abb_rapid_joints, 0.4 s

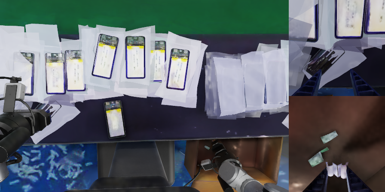R joints 5 -38 70 -42 72 13 -69, -43 -411 -223, 10 -5 -99, 84 55 6, 31. L joints -37 94 -68 -148 45 63 11, 190 280 136, 18 0 -98, 0 -100 0, 51. Camera 290 -15 839, -8 -5 -100, -2 -100 5
T_ROB_R: MoveAbsJ [5.5,-37.7,70.1,-42.0,72.1,13.0,-69.0], vmax, fine, tool0;
T_ROB_R: g_MoveTo 31.2;
T_ROB_L: MoveAbsJ [-36.6,94.2,-67.6,-148.3,45.3,63.2,10.6], vmax, fine, tool0;
T_ROB_L: g_MoveTo 51.4;

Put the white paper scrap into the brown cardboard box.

T_ROB_R: MoveAbsJ [4.1,-34.4,70.8,-35.9,80.4,12.9,-59.8], vmax, fine, tool0;
T_ROB_R: g_MoveTo 51.6;
T_ROB_L: g_MoveTo 51.5;
